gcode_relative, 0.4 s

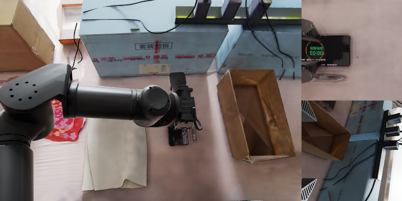R 266 -448 276, 75 31 -58, 38 -93 -1, 108. L 346 -70 26, 1 0 -100, 0 -100 0, 42. Camera 156 38 762, 36 -2 -93, -5 -100 0

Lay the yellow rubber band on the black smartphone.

T2 G91 G1 X1.2 Y0.5 Z-3.9 A-0.1 B0.1 C0.2 S34.3
